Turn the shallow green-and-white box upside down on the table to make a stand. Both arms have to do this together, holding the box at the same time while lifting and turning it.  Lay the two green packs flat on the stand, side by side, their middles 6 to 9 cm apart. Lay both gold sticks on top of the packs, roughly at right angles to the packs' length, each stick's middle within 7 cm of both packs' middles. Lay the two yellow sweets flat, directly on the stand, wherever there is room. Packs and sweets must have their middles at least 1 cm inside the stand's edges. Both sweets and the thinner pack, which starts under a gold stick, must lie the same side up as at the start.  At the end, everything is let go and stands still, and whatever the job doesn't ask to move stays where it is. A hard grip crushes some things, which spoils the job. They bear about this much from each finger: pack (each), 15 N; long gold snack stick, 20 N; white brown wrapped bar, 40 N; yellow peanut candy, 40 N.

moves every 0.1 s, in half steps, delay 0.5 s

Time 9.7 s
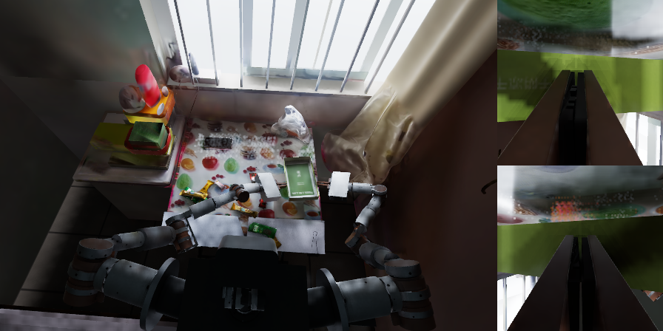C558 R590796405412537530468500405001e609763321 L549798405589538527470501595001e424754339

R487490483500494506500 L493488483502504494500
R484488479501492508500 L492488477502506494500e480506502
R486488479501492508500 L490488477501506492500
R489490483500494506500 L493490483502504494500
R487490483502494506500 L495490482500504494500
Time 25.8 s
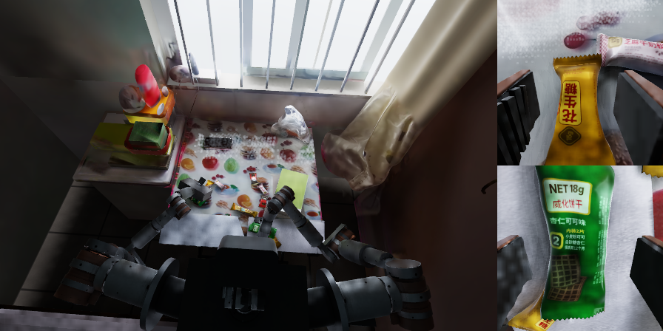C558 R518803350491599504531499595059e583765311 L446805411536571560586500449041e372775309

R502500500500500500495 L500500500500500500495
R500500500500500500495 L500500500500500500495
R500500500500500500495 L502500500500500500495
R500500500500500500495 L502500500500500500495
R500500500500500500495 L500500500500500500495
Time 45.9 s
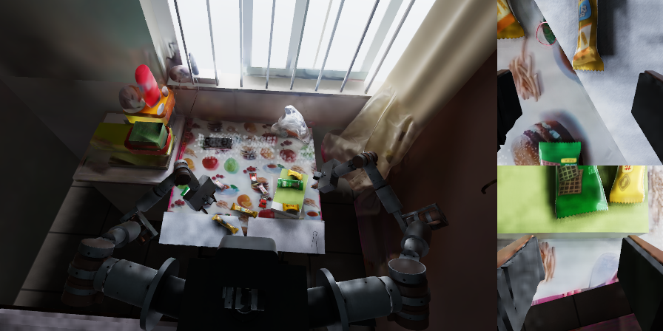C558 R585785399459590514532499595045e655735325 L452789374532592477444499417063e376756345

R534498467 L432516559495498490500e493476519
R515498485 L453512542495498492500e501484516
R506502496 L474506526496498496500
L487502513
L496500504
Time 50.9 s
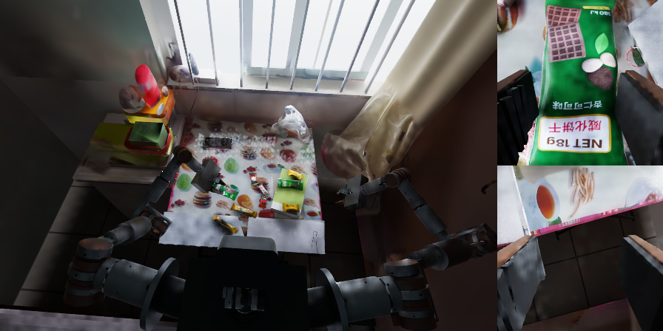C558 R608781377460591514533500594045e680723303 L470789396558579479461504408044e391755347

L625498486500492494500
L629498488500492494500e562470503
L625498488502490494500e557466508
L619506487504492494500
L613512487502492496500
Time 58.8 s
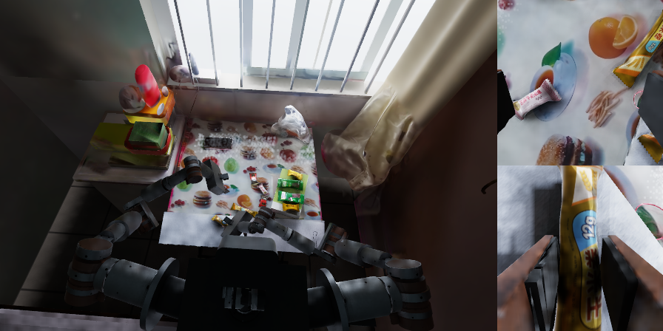C558 R473808355452581533557500582023e581765309 L472781397540591511527500404071e382747355

R498446500
R498466502e500488520
R498490502e503494514
hold
hold
hold
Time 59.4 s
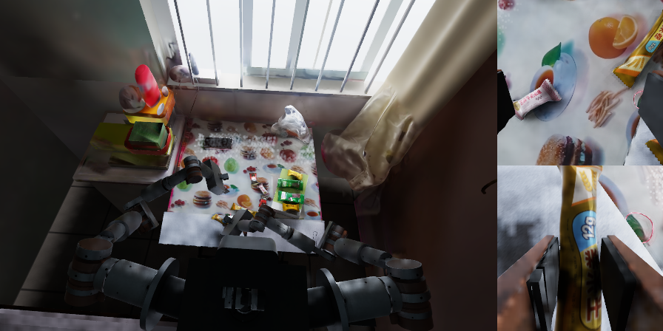C558 R473802355453582533557500582022e580764310 L472781397540591511527500404071e382747355

R511492507500504500500
R521484512500508500500
R542472525500516500500
R559464536500524500500
R578462548500532500500
R588466553500536500500
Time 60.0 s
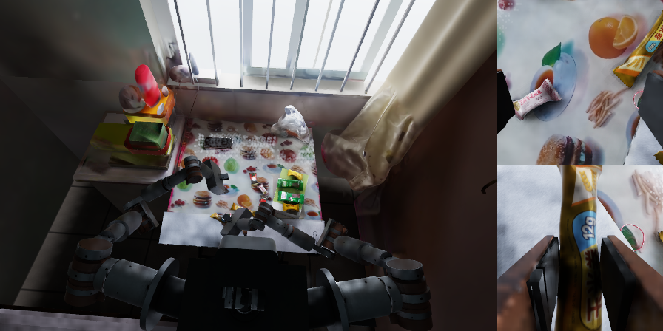C558 R473799355452581533557500582022e580762313 L472781397540591511527500404071e382747355

R595478557502540500500
R601488560502542500500
R603496560500542500500
R601498558500540500500
R603500558500542500500
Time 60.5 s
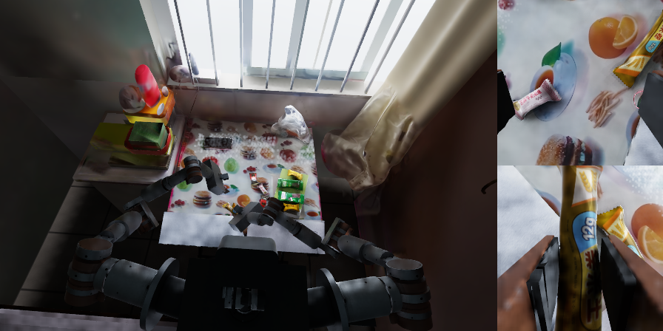C558 R488790364461582542573500568022e585763314 L472781397540591511527500404071e382747355

R601502558500542500500
R603500560500542500500
R605498560500542500500
R592500553500536500500
R588504549500534500500
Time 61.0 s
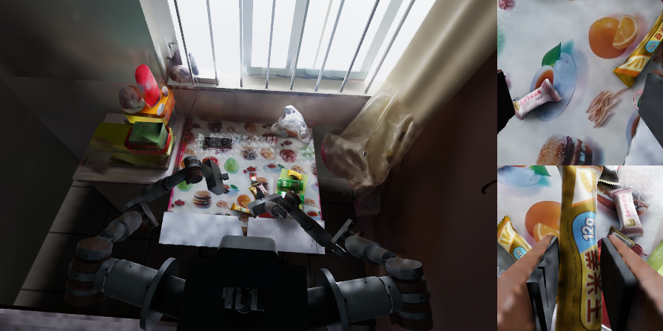C558 R515788381480581555594500534022e593764315 L472781397540591511527500404071e382747355

R563512537500526500500
R544522527500520500500
R523526512500510500500
R508528503
R502518500
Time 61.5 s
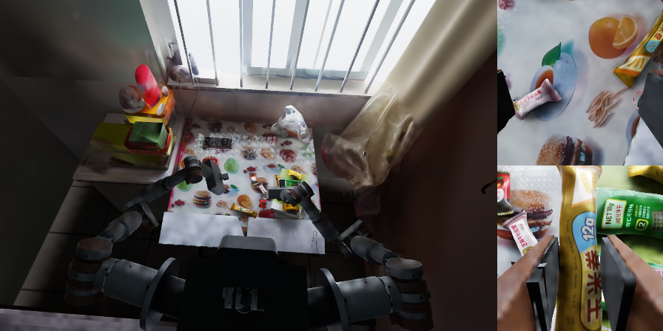C558 R542788396501581558600501497022e598764316 L472781397540591511527500404071e382747355

R502508500
R500504500
hold
hold
hold
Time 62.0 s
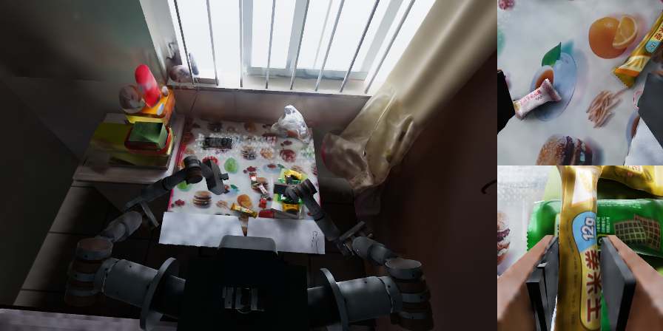C558 R550793401508581558599501485022e600765315 L472781397540591511527500404071e382747355

hold
R500500500500500500514
R500500500500500500511
hold
hold
hold
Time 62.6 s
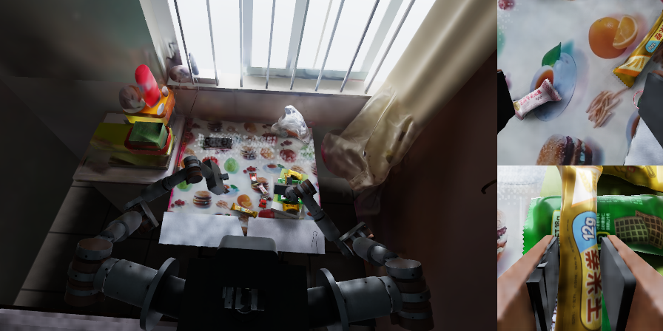C558 R550794401508581558599501485022e600765315 L472781397540591511527500404071e382747355

hold
R500490500
R500480500
R492470497500494500500
R486460495500488500500
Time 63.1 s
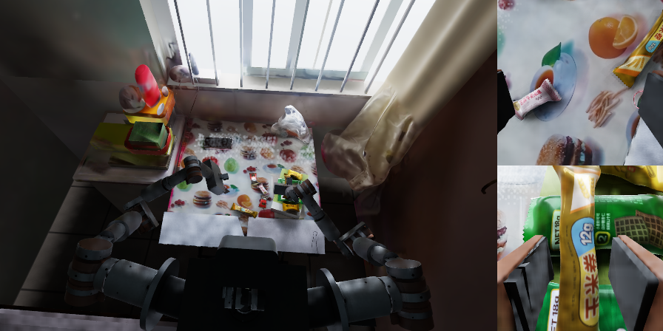C558 R550794401508581558599501485034e600765315 L472781397540591511527500404071e382747355

R465464483498472498500
R446472472496458496500
R425488462494444496509
R412502453492432495509
R408506447492428495500
R406504447492426495500
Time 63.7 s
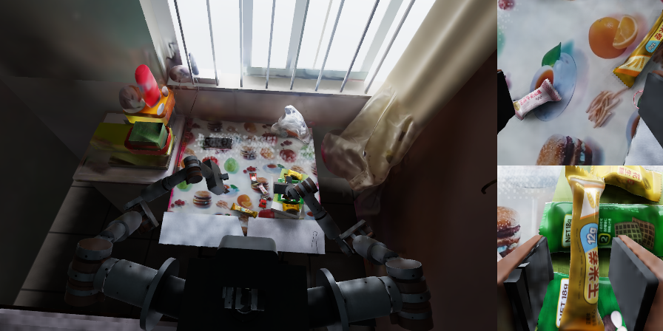C558 R548788399504582557600500493034e600764317 L472781397540591511527500404071e382747355

R406514447492426495500
R406520449492426495500
R418526454492436497500
R431528463494448496500e465488511
R450524472496462496500e468494504
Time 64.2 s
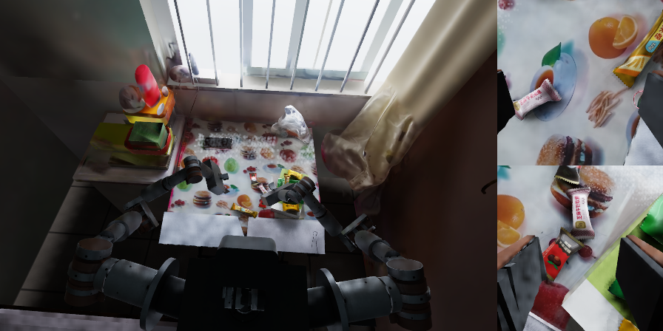C558 R525786386476586545586497551043e602760322 L472781397540591511527500404071e382747355

R464516481496476500500
R485508491498490500500
hold
hold
hold
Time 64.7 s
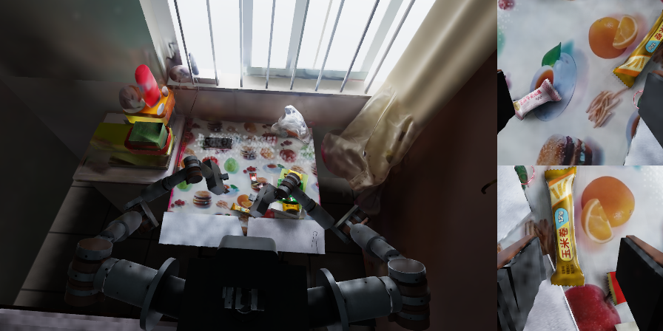C558 R504793374461590519542499591043e597756327 L472781397540591511527500404071e382747355

R496512502
R494524504
R492542505500502500495
R488556507500502500495
R490554503500502500495
R492540503500502500495
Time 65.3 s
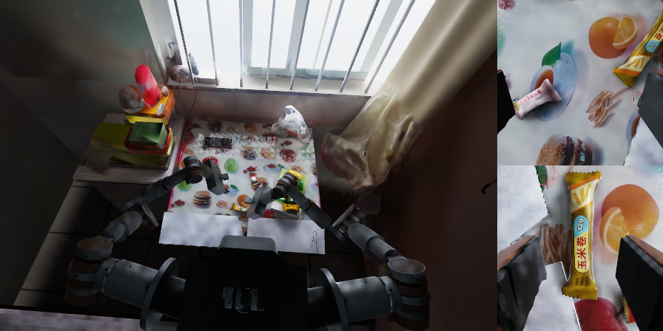C558 R501795373460590515535500594043e594755327 L472781397540591511527500404071e382747355

R496528502500500498495
R498514500500500500495
R498506500500500500495
R500504498500500500495
R500500500500500500495
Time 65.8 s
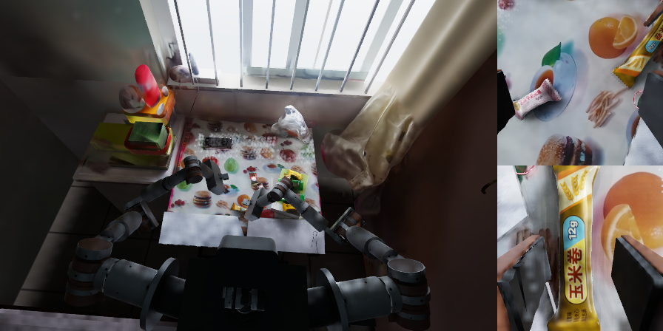C558 R498806375460590516537499593037e593757325 L472781397540591511527500404071e382747355

R500500500500500500495
R500500500500500500495
R500500500500500500495
R500500500500500500495
R500500500500500500495
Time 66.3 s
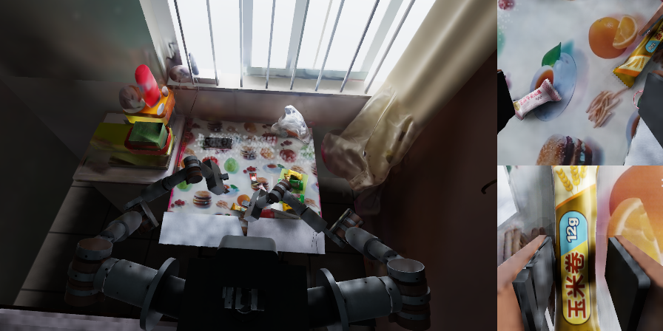C558 R498809375460590516537499593029e592758324 L472781397540591511527500404071e382747355

R500500500500500500495
hold
hold
hold
hold
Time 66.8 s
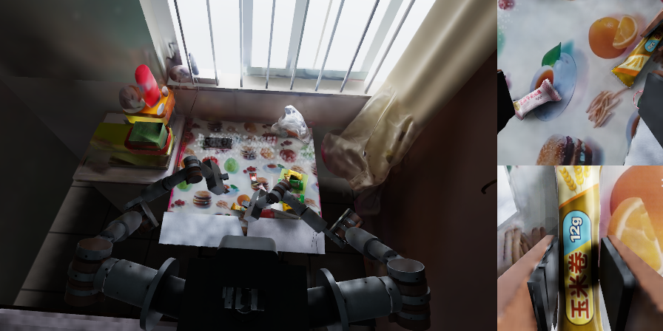C558 R498809375460590516537500593021e592758323 L472781397540591511527500404071e382747355

R500486500500500500495
R500472500500500500508
R500456502
R500446502
R498468502
R498492502
hold
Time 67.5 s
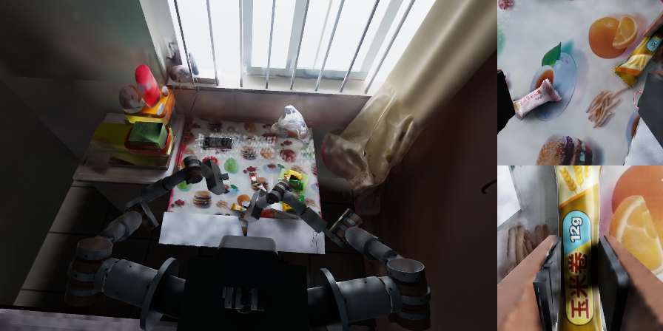C558 R498808374460590516536500593019e592758324 L472781397540591511527500404071e382747355

hold
R510492503500506500500
R521482508500512500500
R541466517500524500500
R558456522500534500500
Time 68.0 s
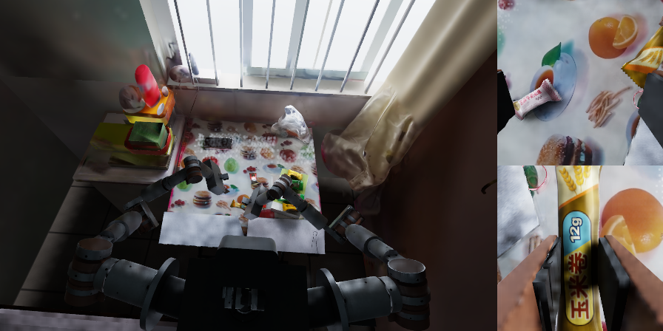C558 R497800375460590516536499593019e592756326 L472781397540591511527500404071e382747355

R579454532500546500500
R593456537500554500500
R599470538502558500500
R604482542502562500500
R605494540500562500500
R609498540500564500500
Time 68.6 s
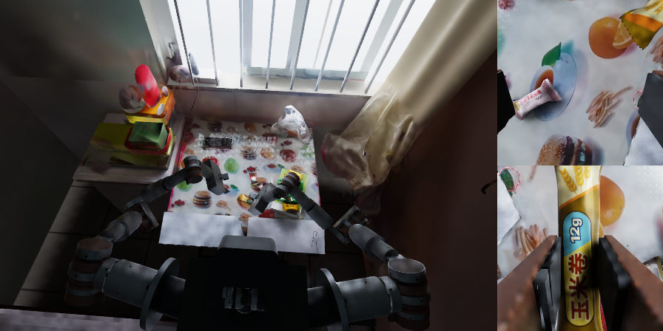C558 R508792378465590524556500583019e596756327 L472781397540591511527500404071e382747355

R609498540500564500500e509514483
R605496538500562500500e501510488
R589506531500552500500
R570512527500542500500
R545524517500526500500
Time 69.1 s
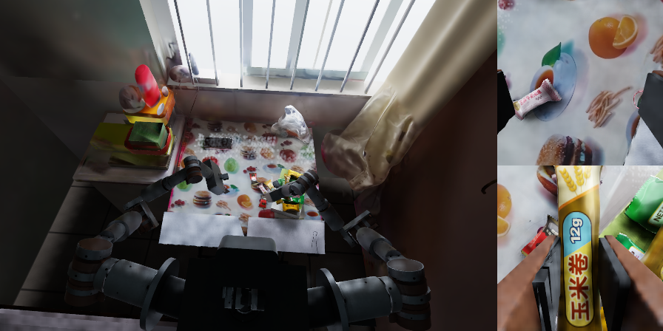C558 R536786389484590540593500537019e604759324 L472781397540591511527500404071e382747355

R525534508500514500500
R510534501500506500500
R504532500
R502520498
R500510498
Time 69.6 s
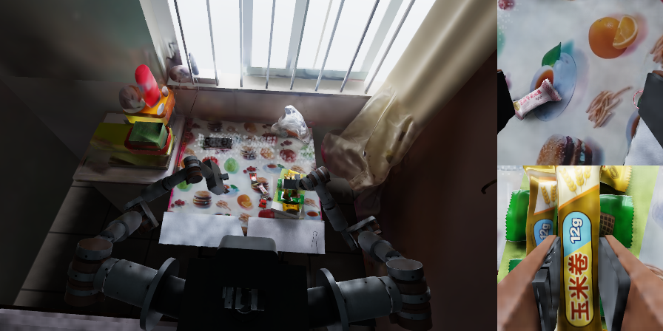C558 R559787398504590543599501490019e605761322 L472781397540591511527500404071e382747355

hold
hold
hold
hold
R500500502500500500514
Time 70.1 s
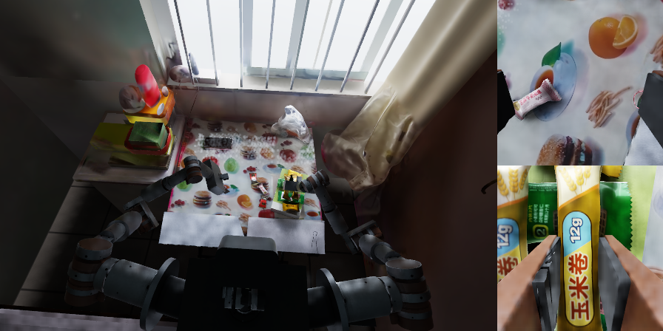C558 R562794399506590543599501485019e607763319 L472781397540591511527500404071e382747355

R500500500500500500511
hold
hold
hold
hold
R500490500
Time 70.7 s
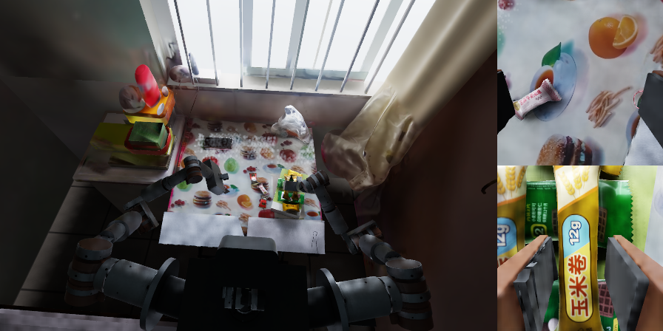C558 R562794399506590543599501485030e607763319 L472781397540591511527500404071e382747355

R500482500
R514472503
R526462504
R551458506500500500540
R571456509500500500540
R577468508500502500521
R579476508
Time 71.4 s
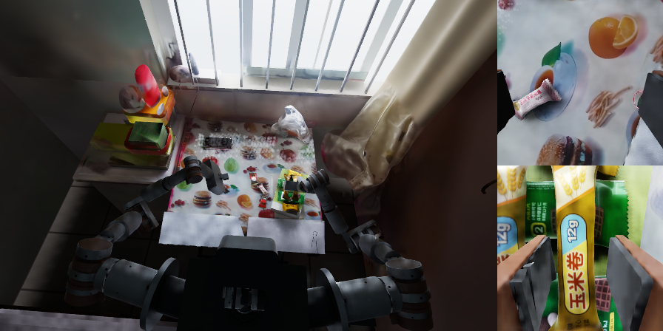C558 R562793398506590543599500485031e607762319 L472781397540591511527500404071e382747355

R559486506
R540490503
R518496501
R504500502
hold
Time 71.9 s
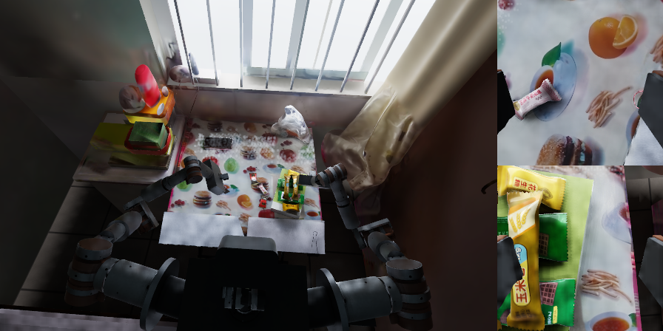C558 R578782400506590542599501485072e617759322 L472781397540591511527500404071e382747355

hold
hold
hold
hold
hold
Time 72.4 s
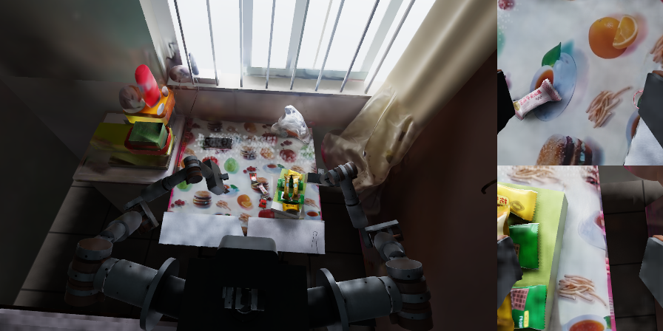C558 R585781401506590542599501484072e623758322 L472781397540591511527500404071e382747355

hold
hold
hold
hold
hold
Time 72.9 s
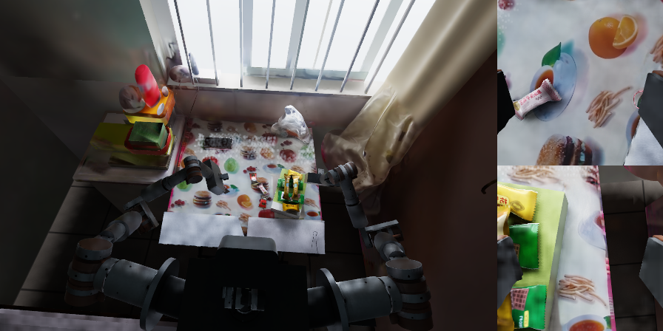C558 R585781401506590542599501484072e623758322 L472781397540591511527500404071e382747355

hold
hold
hold
hold
hold
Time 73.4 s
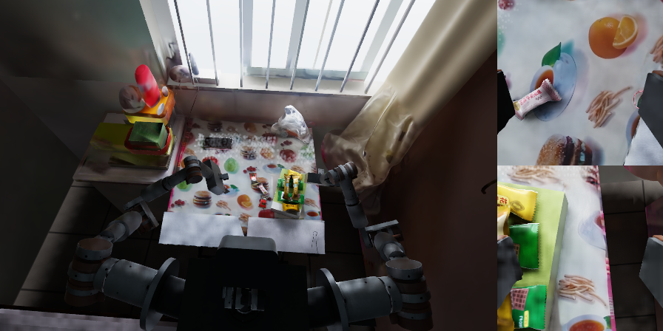C558 R585781401506590542599501484072e623758322 L472781397540591511527500404071e382747355

done
